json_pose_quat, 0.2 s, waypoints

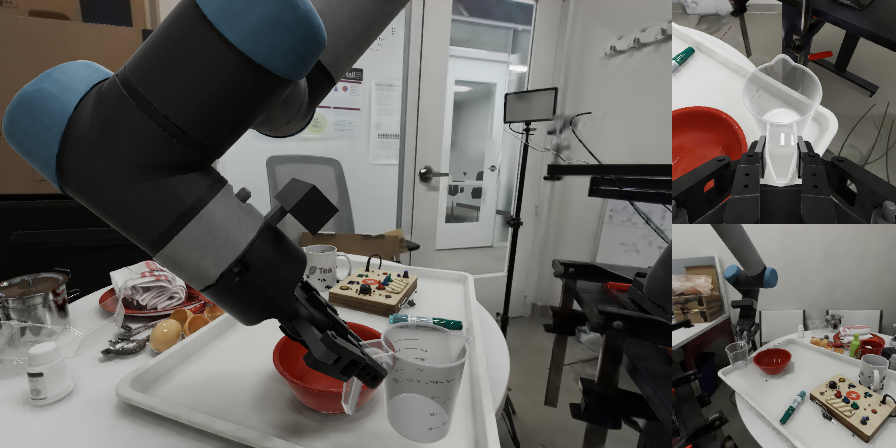R 363 226 129, -53 -46 -71, -64 77 -1, 24. Camera 275 488 307, 39 -90 -18, -92 -40 1
{"arm": {"position": [0.363, 0.226, 0.129], "rotation": [0.354, 0.315, -0.870, 0.134], "gripper": 0.024}}

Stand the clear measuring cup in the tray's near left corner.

{"arm": {"position": [0.361, 0.225, 0.104], "rotation": [0.358, 0.315, -0.869, 0.133], "gripper": 0.000}}
